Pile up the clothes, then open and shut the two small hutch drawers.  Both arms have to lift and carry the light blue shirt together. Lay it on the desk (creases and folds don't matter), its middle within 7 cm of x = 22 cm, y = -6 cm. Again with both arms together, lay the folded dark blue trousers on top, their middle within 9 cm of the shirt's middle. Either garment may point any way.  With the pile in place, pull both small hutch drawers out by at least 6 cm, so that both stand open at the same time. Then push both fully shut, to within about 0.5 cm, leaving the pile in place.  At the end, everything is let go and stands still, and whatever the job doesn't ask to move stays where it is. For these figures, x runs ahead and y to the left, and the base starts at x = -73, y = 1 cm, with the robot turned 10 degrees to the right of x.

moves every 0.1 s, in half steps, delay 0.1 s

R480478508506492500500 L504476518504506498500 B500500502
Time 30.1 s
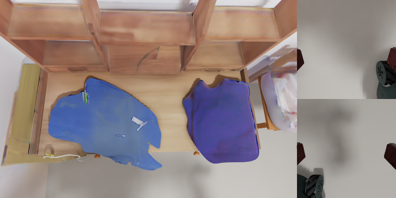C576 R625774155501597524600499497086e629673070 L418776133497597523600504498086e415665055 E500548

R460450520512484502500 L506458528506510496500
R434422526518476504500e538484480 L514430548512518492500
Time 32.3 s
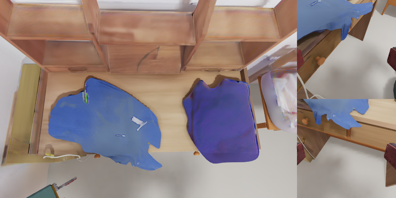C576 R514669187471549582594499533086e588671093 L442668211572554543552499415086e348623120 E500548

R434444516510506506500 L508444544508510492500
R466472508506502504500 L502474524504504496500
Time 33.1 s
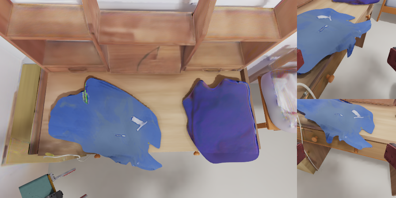C576 R505661189472544585595500531086e580667096 L444661216576550542548501412086e350625124 E500548

hold
hold
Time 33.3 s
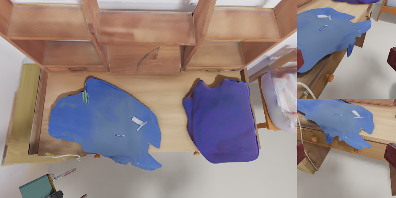C576 R505661189472544585595500531086e580667097 L444661217576550542548501412086e350625124 E500548

B505500501
B510499502
B515499503
B518498504
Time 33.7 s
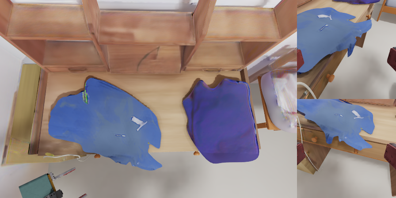C576 R505661190472544585595500531086e580667098 L443661218576550542548501412086e350625125 E500548

B518498504
B518497504
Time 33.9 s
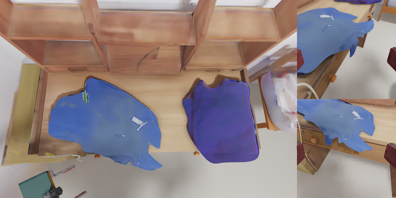C576 R504661193472544585595500532086e580667101 L443661220576550542548501412086e350625127 E500548

B518497504
B518497504
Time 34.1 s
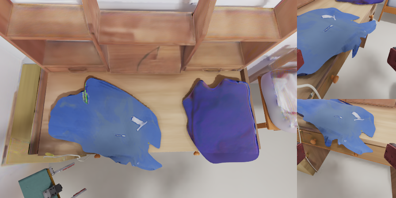C576 R504661195471544585595500532086e580667103 L442661222575550543549501413086e350625129 E500548

B519498504
B519498503
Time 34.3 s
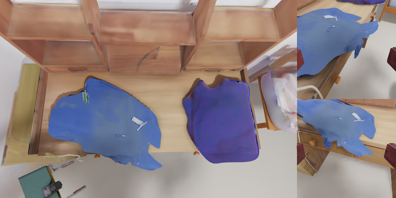C576 R504661197471544585595500532086e580667106 L442661224575550543549501413086e350625130 E500548

B519498503
B519497504
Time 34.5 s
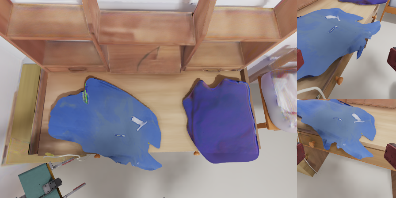C576 R504661200471544585595500533086e580667109 L442661227575550543549501413086e350625132 E500548

B518497504
B518497504
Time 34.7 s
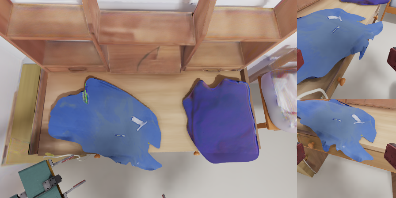C576 R503661202470544585594500533086e580667111 L441661229575550543550501413086e350625134 E500548

B518497504
B519498504
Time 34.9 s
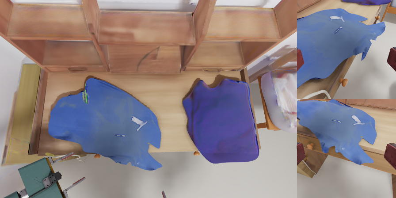C576 R503661205470544584594500533086e580667114 L441661231575550544550501413086e350625136 E500548

B519498504
B519498503
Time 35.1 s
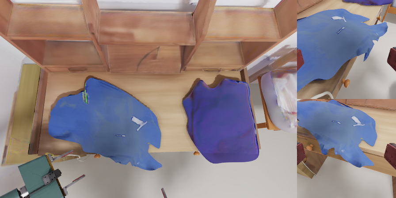C576 R503661207470544584594500534086e580667117 L440661233575550544550501414086e350625138 E500548

B519497503
B518497504
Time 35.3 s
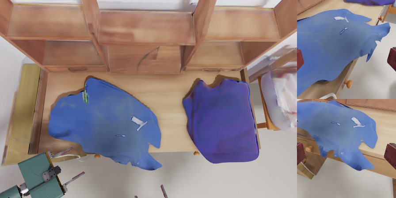C576 R502661210469544584594500534086e580667120 L440661235575550544551501414086e350625140 E500548

B518497504
B518497504
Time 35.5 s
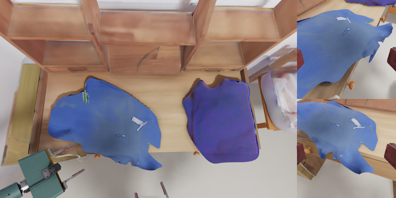C576 R502661212469544584594500534086e580667122 L439661237574550544551501414086e350625142 E500548

B519498504
B519498504
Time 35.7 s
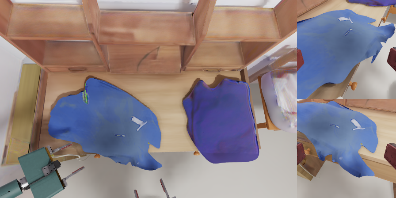C576 R502661214469544584594500535086e580667125 L439661239574550545551501414086e349625143 E500548

B519498503
B519497503
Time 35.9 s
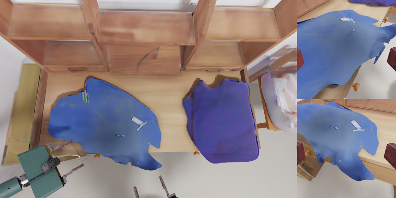C576 R501661217468544584594500535086e580667128 L438661242574550545552501414086e349625145 E500548

B518497504
B518497504
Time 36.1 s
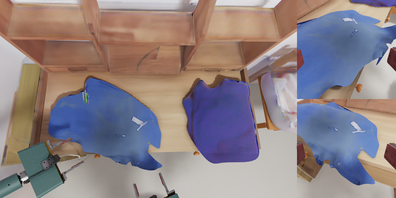C576 R501661219468544584594500535086e580667130 L438661244574550545552501415086e349625147 E500548

B518497504
B518498504
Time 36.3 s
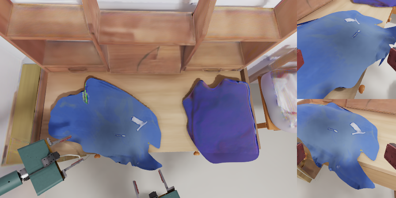C576 R501661222468544584593500536086e580667133 L438661246574550546552501415086e349625149 E500548

B519498504
B519498504
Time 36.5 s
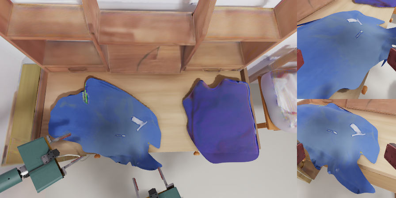C576 R500661224468544584593500536086e580667136 L437661248574550546553501415086e349625151 E500548

B519497504
B519497503
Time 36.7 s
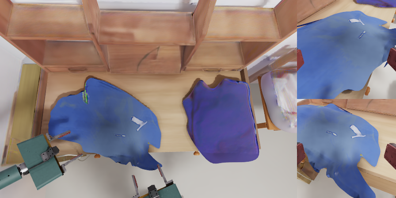C576 R500661226467544583593500537086e580667138 L436661250573550546553501415086e349625152 E500548

B518497503
B518497504
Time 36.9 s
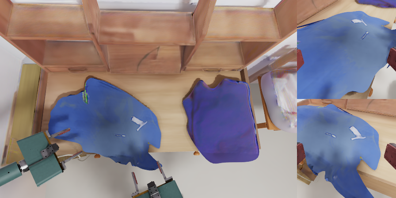C576 R499661229467544583593500537086e580667141 L436661253573550546553501415086e349625154 E500548

B518497504
B518498504
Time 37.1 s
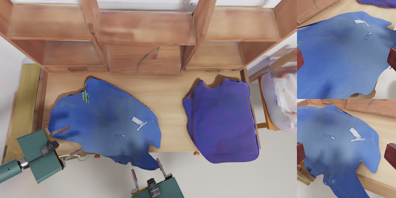C576 R499661231467544583593500537086e580667144 L436661255573550547554501416086e349625156 E500548

B519498504
B519498504
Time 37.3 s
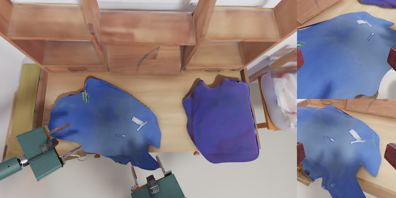C576 R498661233466544583593500538086e580667146 L435661257573550547554501416086e348625158 E500548

B519497503
B519497503
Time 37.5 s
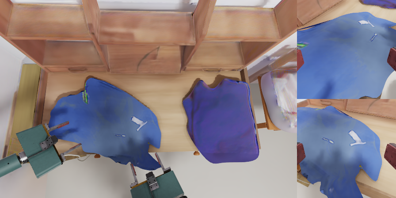C576 R498661236466544583593500538086e580667149 L434661259573550547554501416086e348625160 E500548

B518497504
B518498504
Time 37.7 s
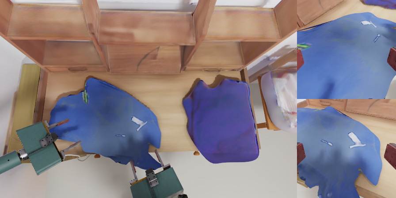C576 R498661238466544583592500538086e579667152 L434661261572550547554501416086e348625162 E500548

B518498504
B519498504
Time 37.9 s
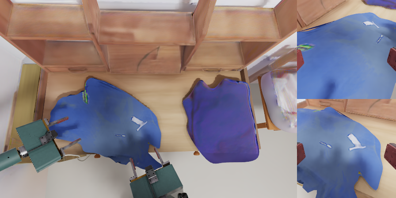C576 R497661241465544583592500539086e579667154 L433661263572550548555501416086e348625163 E500548

B519497504
B519497504
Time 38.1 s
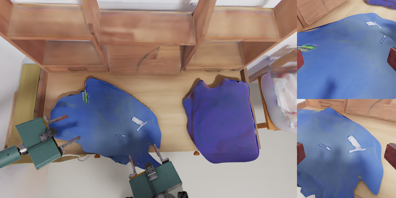C576 R497661243465544583592500539086e579667157 L433661265572550548555501417086e348625165 E500548

B519497504
B518498503
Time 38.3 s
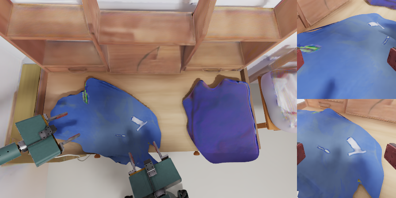C576 R496661245465544582592500539086e579667160 L432661268572550548555501417086e348625167 E500548

B518498503
B518498504
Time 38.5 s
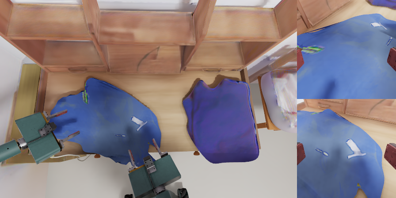C576 R496661248465544582592500540086e579667163 L432661270572550549556501417086e347625169 E500548

B518498504
B519497504
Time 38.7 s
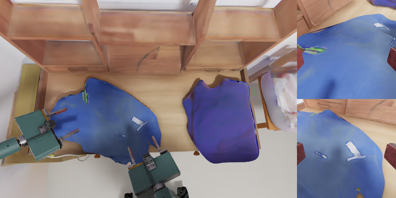C576 R495661250464544582592500540086e579667165 L431661272572550549556501417086e347625171 E500548

B519497504
B519497504
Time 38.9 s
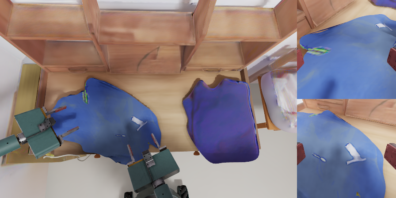C576 R495661253464544582592500540086e578667168 L431661274571550549556501417086e347625173 E500548

B514498502
B508499501
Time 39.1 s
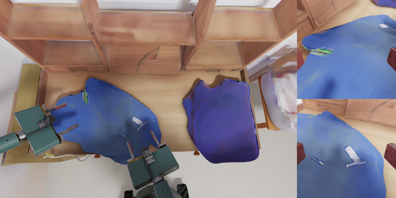C576 R494661255464544582591500541086e578667170 L430661276571550549557501418086e347625174 E500548

hold
hold
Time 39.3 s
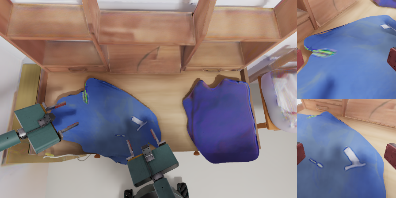C576 R494661256464544582591500541086e578667171 L430661277571550549557501418086e347625175 E500548

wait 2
R497518506494496495500 L504518504497510506500
R493538513487490493500 L509536509493520511500
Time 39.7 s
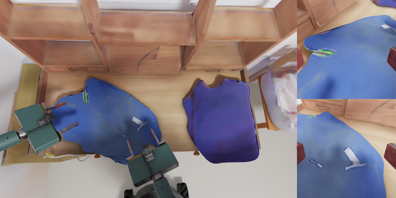C576 R493663256462546581591499543086e578667172 L430663277571552547554501416086e348626177 E500548

R490560523477486488500 L519556516490530519500
R487576529471482485500 L524570523489540525500
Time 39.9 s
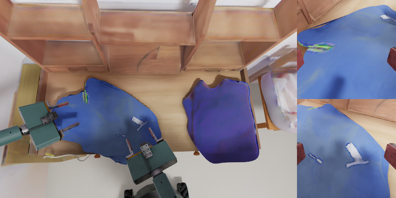C576 R492669258460554574588499548086e577667174 L431670278572559537545501411086e351629184 E500548

R490572523479488490500 L522566520492532517500
R494568516487492493500 L516560516495520510500
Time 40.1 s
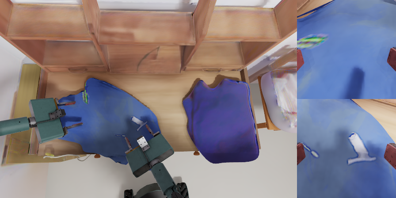C576 R491677261460562567585499552086e576667177 L433677280572565526533501406086e356633192 E500548

R497552508492496497500 L512542505498510504500e536542520
R500534502 L504530502e526540501
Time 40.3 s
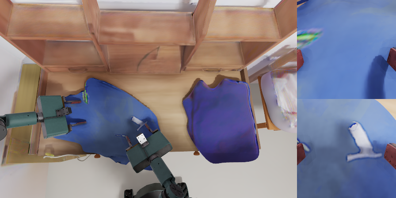C576 R491683262459565564584500554086e577667178 L434683281571567522529500404086e359637196 E500548

R500518500500500500460 L502516502500500498460
R500506500500500498460 L500506498500500500460
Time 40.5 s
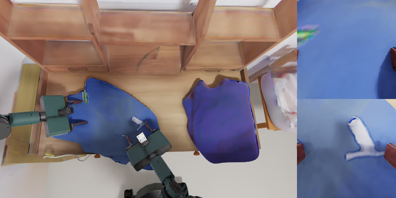C576 R490684262458564565584500554072e577667179 L435684282572566522529501404072e361639196 E500548

R502502498500500500460 L498500498500500500460
R502502498500500500460 L498502500500500500460
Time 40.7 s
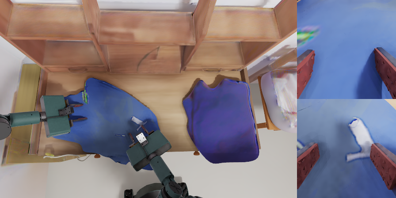C576 R490684262458564565584500554041e577667178 L435684282572566522529500404042e361639196 E500548

R500504500500500500460 L500502500500500502460
R500504500498500500475 L500500500500500502476
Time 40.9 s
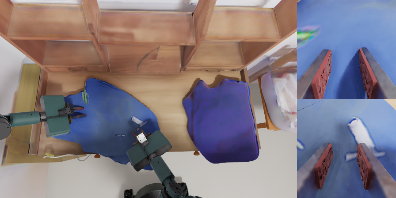C576 R490684262458563565584499554009e577668178 L434684282571567522529501404011e361639196 E500548

R502502500498500500491 L500500498500500500491
R500500500500500500491 L500500500500500500491
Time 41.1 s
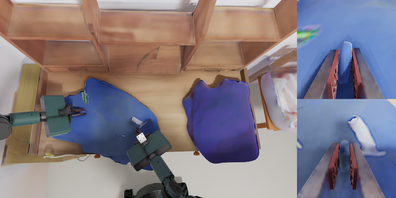C576 R490685262458564565584500554009e577668179 L434684282571567522529501404010e361639196 E500548

R500500500500500500491 L500500500500500500491
hold
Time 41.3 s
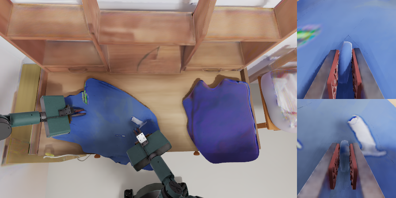C576 R490685262459564565584500554009e577668179 L434684282571567522529501404010e361639196 E500548

hold
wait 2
R500474500506498503491 L500474500503498494491
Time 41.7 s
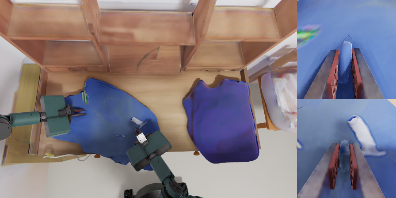C576 R490685262458564565584500554009e578668178 L434684282571567522529501404010e361639196 E500548

R500448500511498507491 L502448500503494490491
R500412502521496514491 L502414502506490482491
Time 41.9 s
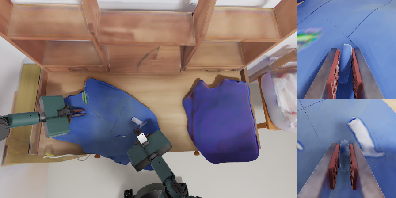C576 R491680262457561566584500555009e579668178 L435680281573564524530501405010e360638194 E500548

R502384502526492519491 L502386502508488477491e491506471
R508382505524492518491 L506384505508484479491e497510474
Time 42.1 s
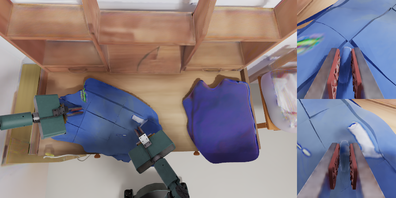C576 R492669262452552571582499557009e580669178 L434667282577557529534502406010e358638192 E500548

R511384509524492516491 L514390503508484479491
R534408523517490512491e532512559 L533412513505482486491
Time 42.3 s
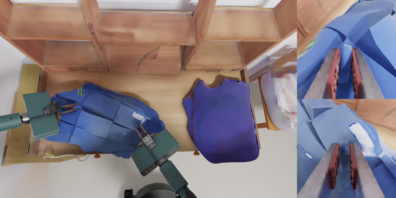C576 R494657264448543574581499559009e583670181 L435655282578550536541503409010e358638189 E500548

R556426540507488507491e546514587 L552430521501478492491
R571456553504490502491 L568460527500480496491
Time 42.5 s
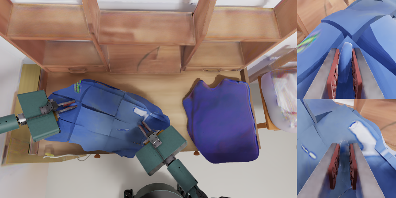C576 R499649267442540572578499563009e587671188 L440648284577548543549500413011e358638190 E500548

R578484560502490502491 L573486534502484500491e544536543
R574516558498492498491e591510576 L569514533502488502491e558552540
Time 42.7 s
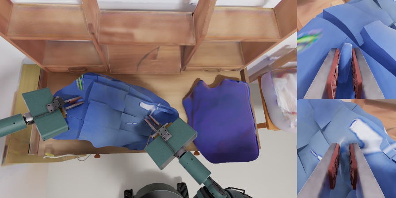C576 R506647273439539569575499566009e593673196 L449647286574548547553500415011e362641194 E500548

R569538555494496495491e601504575 L563538533500490504491
R543572535487498487491 L538568518495494510491
